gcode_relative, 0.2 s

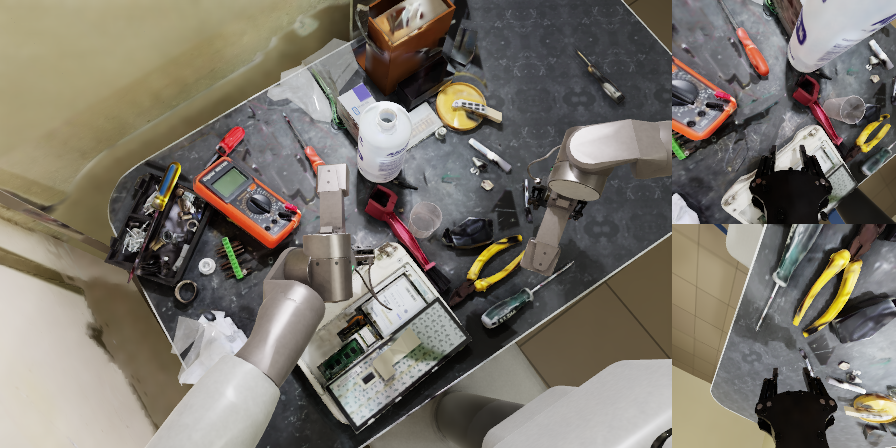R 295 -267 70, -9 -21 -97, 83 52 -19, 45. L 413 82 76, 13 -28 -95, -51 -84 18, 42. Camera 261 194 985, 23 -13 -97, -53 -85 -1

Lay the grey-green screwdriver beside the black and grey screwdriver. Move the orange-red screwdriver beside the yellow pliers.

T1 G91 G1 X-14.4 Y27.1 Z-0.2 A0.1 B0.6 C-5.5 S45.2
T2 G91 G1 X27.8 Y0.6 Z-0.2 A-0.4 B-0.4 C5.8 S41.0
